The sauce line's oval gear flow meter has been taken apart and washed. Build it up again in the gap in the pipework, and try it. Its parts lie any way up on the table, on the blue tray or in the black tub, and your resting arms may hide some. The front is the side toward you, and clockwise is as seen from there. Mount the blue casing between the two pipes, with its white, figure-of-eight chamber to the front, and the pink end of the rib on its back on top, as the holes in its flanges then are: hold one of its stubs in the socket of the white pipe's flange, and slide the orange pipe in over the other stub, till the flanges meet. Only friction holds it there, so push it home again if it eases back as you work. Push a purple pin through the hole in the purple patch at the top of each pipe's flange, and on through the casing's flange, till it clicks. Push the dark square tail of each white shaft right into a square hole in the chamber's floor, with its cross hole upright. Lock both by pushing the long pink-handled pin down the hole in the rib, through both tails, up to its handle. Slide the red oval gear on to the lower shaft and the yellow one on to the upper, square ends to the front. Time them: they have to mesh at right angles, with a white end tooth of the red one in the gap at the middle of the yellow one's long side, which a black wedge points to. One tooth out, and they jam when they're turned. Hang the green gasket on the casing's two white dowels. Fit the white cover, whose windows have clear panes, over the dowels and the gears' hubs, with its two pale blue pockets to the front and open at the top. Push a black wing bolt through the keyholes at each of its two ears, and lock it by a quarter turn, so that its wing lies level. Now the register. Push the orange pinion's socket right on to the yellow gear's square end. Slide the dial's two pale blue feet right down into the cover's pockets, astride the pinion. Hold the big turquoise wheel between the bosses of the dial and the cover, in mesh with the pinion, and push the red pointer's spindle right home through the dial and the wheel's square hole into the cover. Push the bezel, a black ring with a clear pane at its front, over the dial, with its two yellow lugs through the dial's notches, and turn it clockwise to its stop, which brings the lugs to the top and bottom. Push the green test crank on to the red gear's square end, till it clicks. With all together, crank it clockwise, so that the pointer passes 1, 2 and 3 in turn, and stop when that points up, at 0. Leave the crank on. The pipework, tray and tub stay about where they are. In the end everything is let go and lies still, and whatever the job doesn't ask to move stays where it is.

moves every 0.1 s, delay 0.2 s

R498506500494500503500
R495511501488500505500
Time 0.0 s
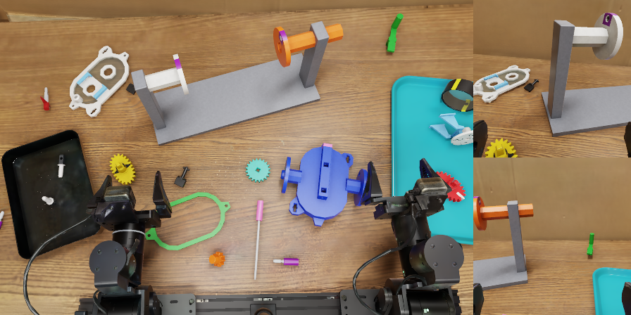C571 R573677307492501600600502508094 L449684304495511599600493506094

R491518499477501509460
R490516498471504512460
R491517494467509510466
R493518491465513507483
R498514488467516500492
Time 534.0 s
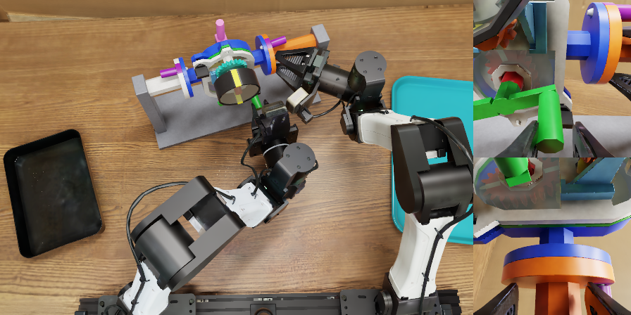C571 R519682365409500541500400499046 L510689344470508595595499530024

R498499497 L493495499
R498499497 L494498499
R498499497 L494501499
R498499497 L495503499
R498499497 L495503499
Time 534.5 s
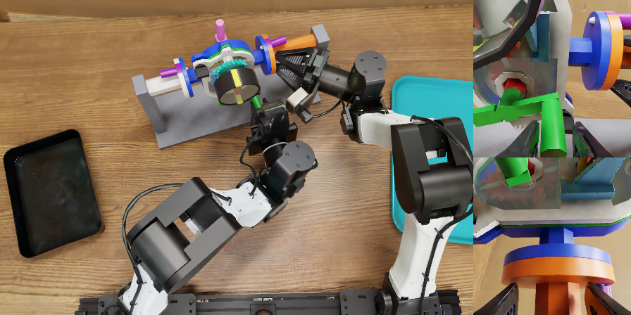C571 R519682365409500541500400499046 L509688344470508595595498530024

R498499497 L495503499
R498499497 L496503499
R498499497 L498502499
R498499497
R498499497
R498499497
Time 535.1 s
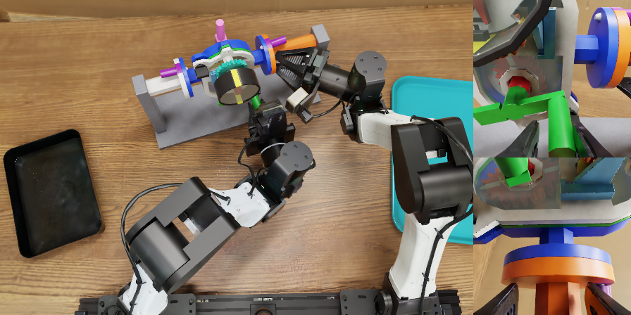C571 R519682365409500541500400499046 L508688343469508595595499531024

R498499497
R498499497
R498499497
R498499497 L500500500499500500494
R498499497 L500500500499500500494
R498499497 L500499500500500499488
R498499497 L500499500501500498490
R498499497 L500499500500500499492
R498499497 L500500500500500499494
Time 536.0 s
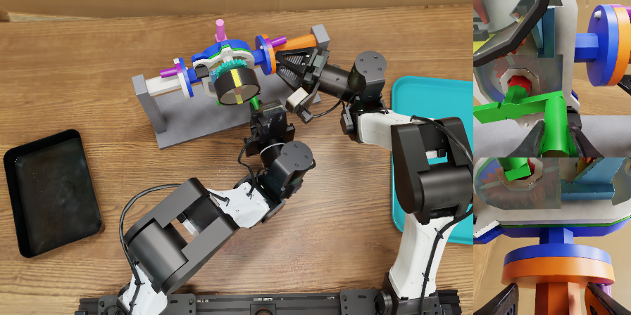C571 R519682365409500541500400499046 L508688343470509595595501530016

R498499497 L500500500500500499494
R498499497 L500500500500500499504
R498499497
R498499497 L503502499500500501500
R498499497 L505505498
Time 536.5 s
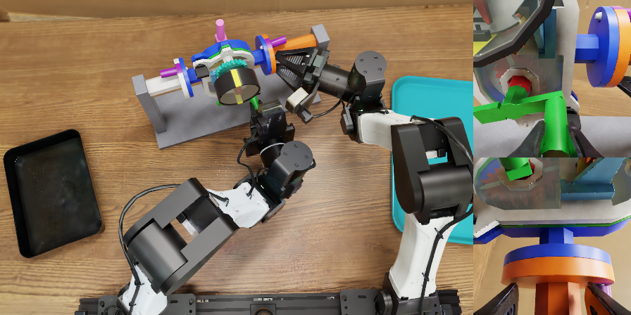C571 R519682365409500541500400499046 L508688343470509595595500530015

R498499497 L505509498
R498499497 L504514499
R498499497 L501522500
R498499497 L498529500499500504500
R498499497 L495533498498500505500
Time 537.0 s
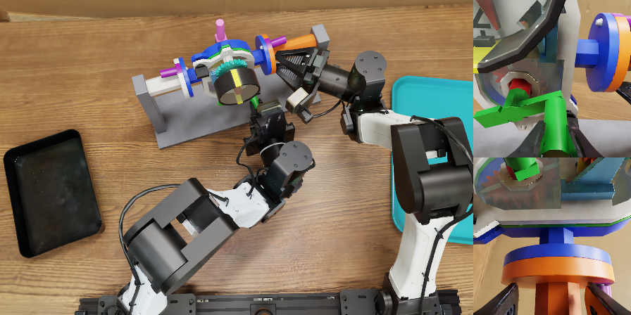C571 R519682365409500541500400499046 L508688343470508595595496531015

R498499497 L493537496495500508500
R498499497 L489540495493500509500
R498499497 L485541493493499509500
R498499497 L479535492495497508500
R498499497 L476533491495495509500
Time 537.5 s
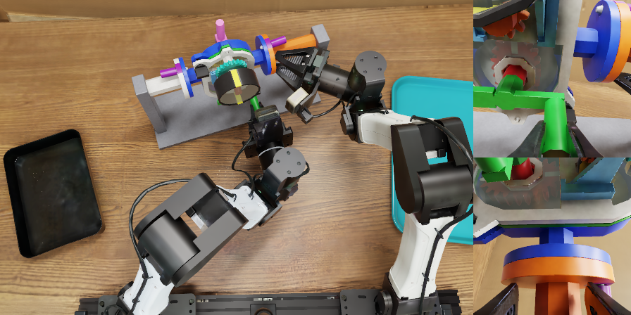C571 R519682365409500541500400499046 L508692343474506596596492527015

R498499497 L471534490494494510500
R498499497 L466534488493492511500
R498499497 L461533487492490512500
R498499497 L457530487492489512500
R498499497 L453527485491487513500
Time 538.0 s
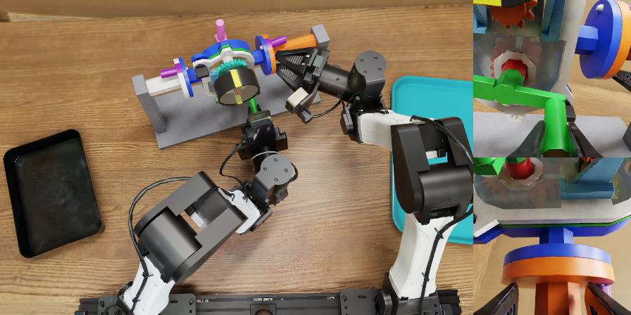C571 R519682365409500541500400499046 L507692343481504598597487519015

R498500498 L449524485491486513500
L448519486492485513500
R502502503 L447515487493484512500
R504503506499503500500 L449511488493483512500
R506504508499504500500 L450508489494482512500
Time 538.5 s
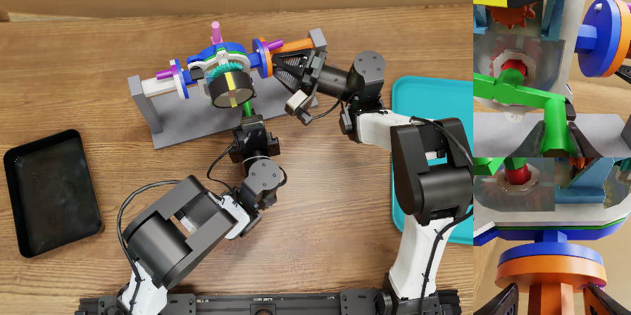C571 R517681363407499536500400498046 L504692340486505599598488514015

R508504509499505500500 L452506491495481511500
R509504510499505500500 L452505492496480510500
R509504510499505500500 L453505493497480509500
R509503510499505500500 L454506493498479508500
R508504509499505500500 L454506494498479508500
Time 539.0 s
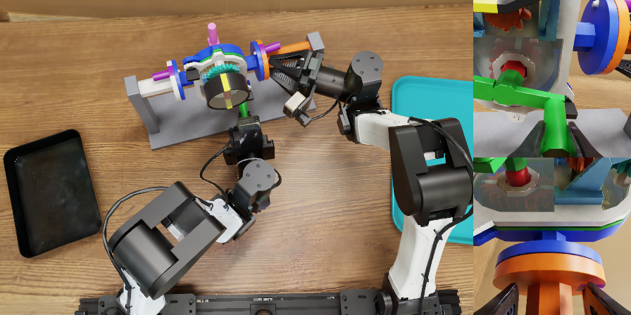C571 R515681362406499535500400497046 L502692339489508599599492512015

R508503508499504500500 L454506494498479508500
R506503507499503500500 L454506494498479508500
R505503505 L454506494498479509500
R504503504 L454507494498479509500
R502503503 L454507494498479508500
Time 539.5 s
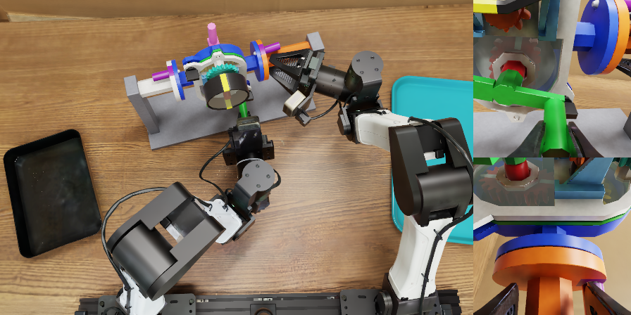C571 R516681363407499536500400497046 L502692339489508599599492512015

R501503502 L454507494498479508500
R500503501 L454507494498479508500
R500503501 L454507494498479508500
R500503501 L454507494498479508500
R500503501 L454507494498479508500
L454507494498479508500
L454507494498479508500
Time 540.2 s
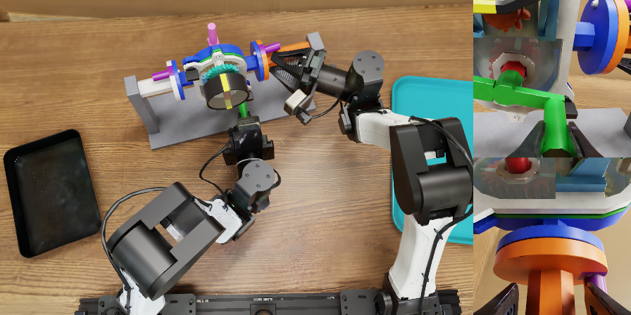C571 R517681364407499537500400497046 L502692339489508599599493512015

L500500500500500500500
hold
L497501500
L497501500
L497501500
L497501500
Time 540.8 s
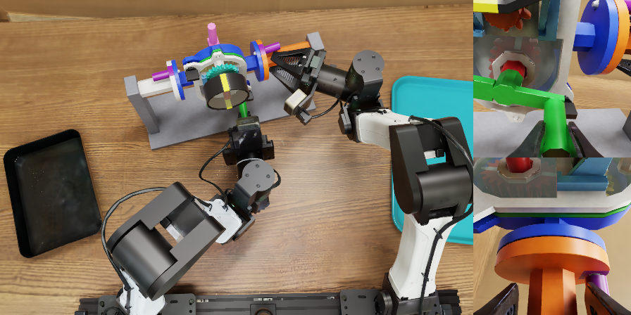C571 R517681364407499538500400497046 L502692339489508599599491512015

L497501500
L497501500
L497501500
L497501499
L497501499
L497501500
L497501500
L497501499
L497501499
L497501500
L498501500
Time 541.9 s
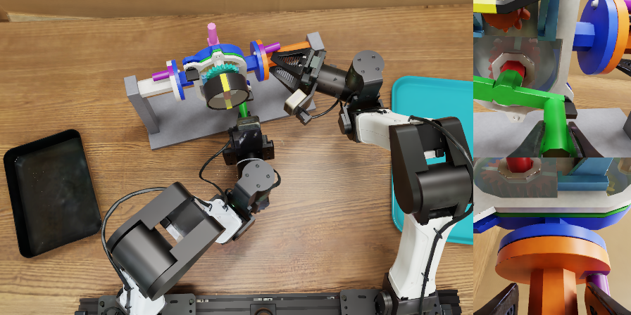C571 R517681364407499538500400497046 L502692339489508599599492511015

L497501499
L498501500
L498501500
L498501500
L498501499
R500500498499501501500 L501500501499490505500
R500500497499503501500 L503498503499482510500
R500501494499505501500 L503495502500483508500
R500500491498506501500 L501494501501487504500
R500495491499506501500 L500494500501492501500
R499495491499505501500 L500493499501493500500
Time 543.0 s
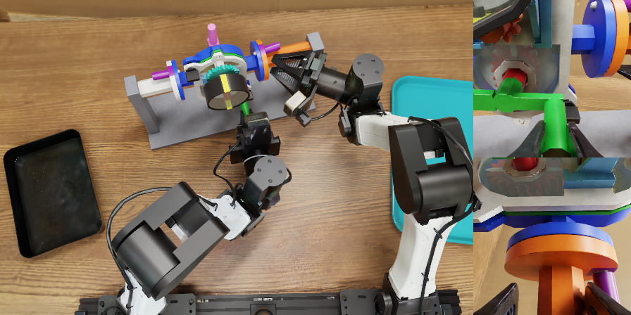C571 R517683364409499541500400498046 L503691340480508598598501520015

R498495492499503501500 L500493499502494499500
R497494493 L500492499502494498500
R497493493 L500492499503494497500
R497493493 L500492499503494497500
R496493494 L500492499503494497500
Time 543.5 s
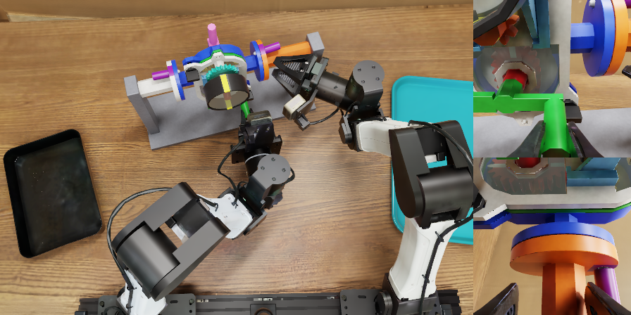C571 R518683363411500545500400498046 L503691340479509597598505521015

R496491495 L500492499503494497500
R496491496 L500494499502495497500
R498492497 L499497499502495497500
R499495499 L498500499501497498500
R500498500 L498502499
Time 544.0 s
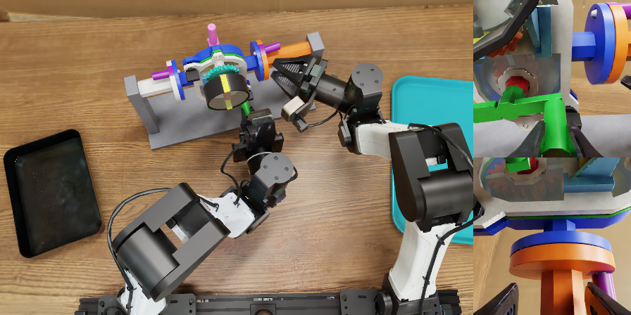C571 R518682361411500546500400500046 L503689340475508597597503524015

L498504499
L498504499
L498504499
L498504499
L498504499
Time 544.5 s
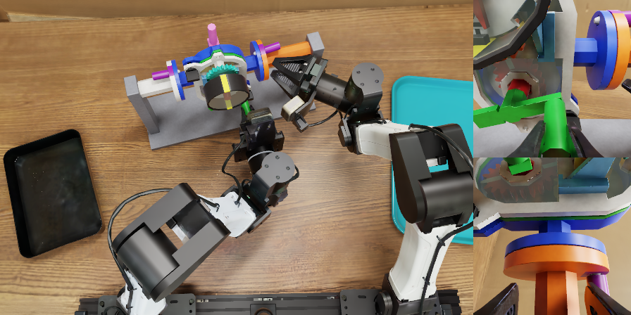C571 R517682361411499546500400500046 L503688340474507596597501526015

L498504499
L498504499
L499506499
L499508499
L498510500
L497513500
L496516500498500503500
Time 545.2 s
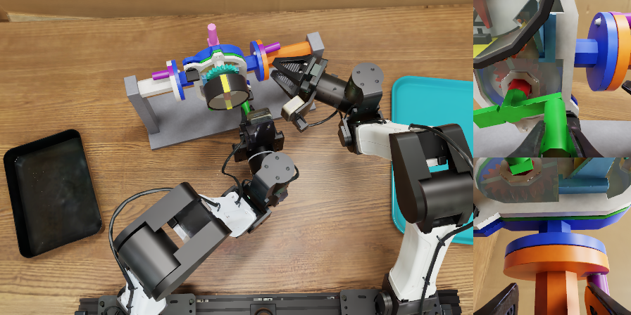C571 R517682361411499546500400500046 L503688340474506596596499526015

L496518500497500503500
L495520499496500504500
L493521499496500504500
L493519498497500504500
L492520498496500504500
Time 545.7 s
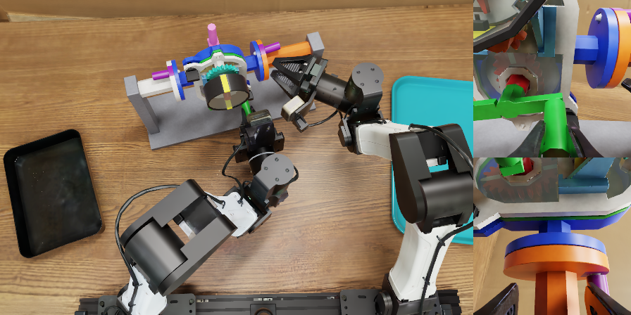C571 R517682361411499546500400500046 L503689340474505596596497526015

L490521498496500505500
L489522497496500505500
L488521497496499505500
L488519497495499506500
L488518497495498506500
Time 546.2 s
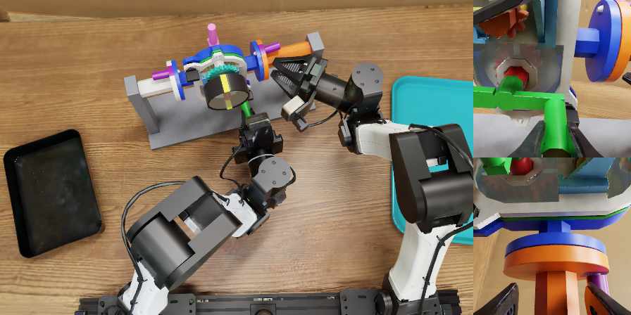C571 R517682361411499546500400500046 L503691340475504597597495525015

L489518498495498506500
L489518498495498506500
L489518497495498507500
L489518497495498507500
L488518497495498506500
L488518497495498507500
L488518497495498507500
L489518498495498507500
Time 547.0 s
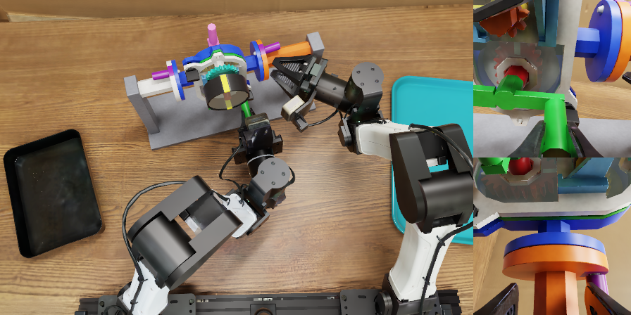C571 R517682361411499546500400499046 L503691340475504597597494525015

L489518498494498507500
L488518497494498507500
L489517497495498507500
L489516498495498506500
L489518497494498507500
L500500500500500500500
L500500500
hold
L499502500
L500496500489499502500
L500491500480499503500
L501474499489500495500
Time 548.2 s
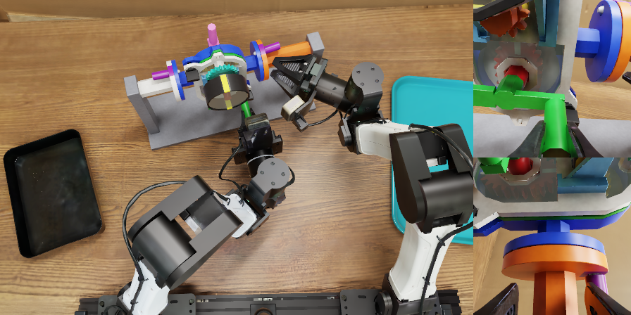C571 R517682361411499546500400499046 L503691340475504597597494525015

L512455506504503482500
L514454509508504482500
L513452509508505484500
L513452509509505486500
L512452509509504486500
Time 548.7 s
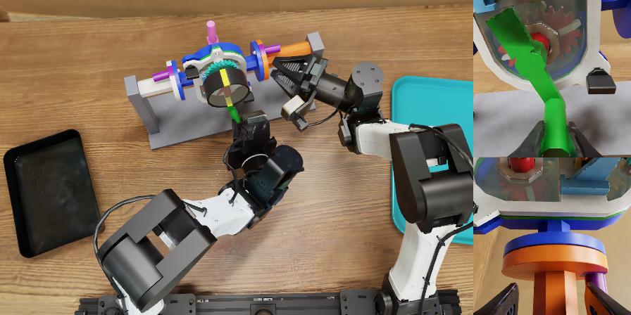C571 R517682361411499546500400499046 L498697337468524591594516529015

L514454508510504487500
L516456508510503487500
L517462509510503487500
L518467510510502487500
L517474511510502488500
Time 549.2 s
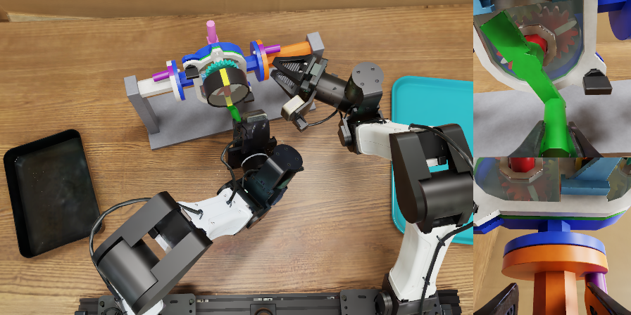C571 R517682361411499546500400499046 L499696337470526592595515527015

L515483510509501490500
L509493509506501492500
L503502508504501495500
L500506505503502496500
L495512502501503498500
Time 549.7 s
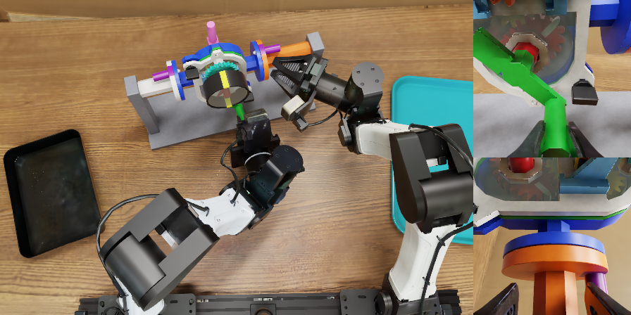C571 R517682361411499546500400499046 L501695339471521593596505528015

L492513501499503500500
L490513500497504502500
L495509502497505501500
L500506503497506500500
L507504504497508500500
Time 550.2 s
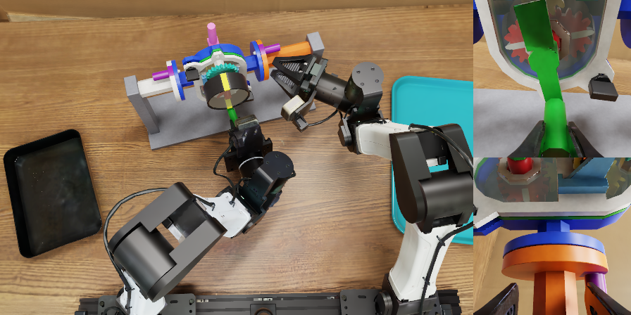C571 R517682361411499546500400499046 L496699338468518593595501532015

L508504505497509500500
L509504505497509500500
L510504505497509500500
L511504505497509499500
L511504506497509499500
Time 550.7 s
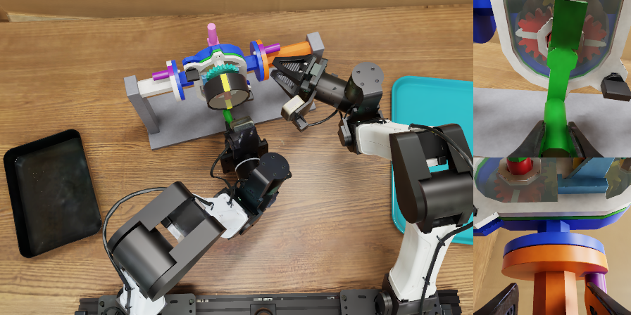C571 R517682361411499546500400499046 L494699337466517593594501534015

L511504505497509499500
L511504505497509499500
L511503505497508498500
L510502504498507498500
L509501503499506498500
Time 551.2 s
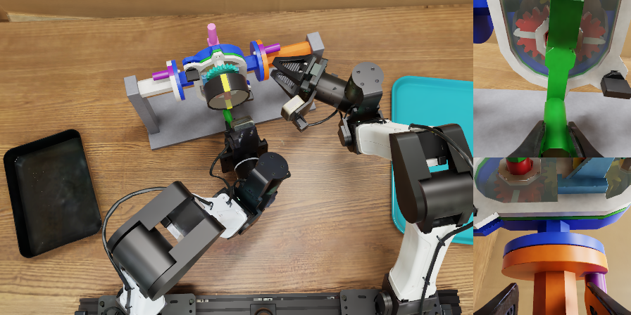C571 R517682361411499546500400499046 L495699338468518593595503532015

L508501503499505498500
L506501502499504499500
L504500501
L503499500
L502499500
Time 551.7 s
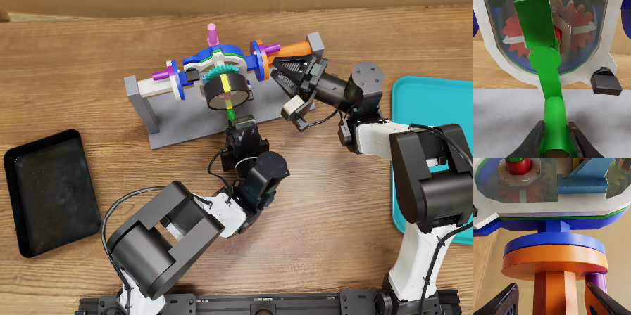C571 R517682361411499546500400499046 L496700339472520594596502528015

hold
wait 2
L498500499
L495501498
L489502496
L485502495
